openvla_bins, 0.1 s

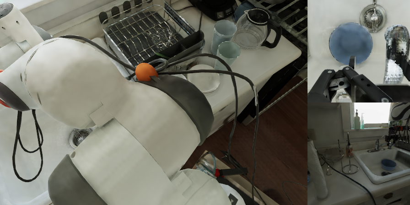R -335 -37 791, 2 47 88, -80 53 -27, 68. Camera 816, 0 -46 -89

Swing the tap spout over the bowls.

134 120 132 128 123 119 207
